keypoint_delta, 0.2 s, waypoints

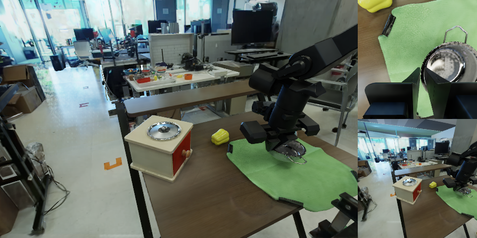R 248 308 398, -2 98 18, 99 -1 16, 6. Camera 372, -2 46 89, 100 3 0

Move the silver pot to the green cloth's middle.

R500524501507500502496500500
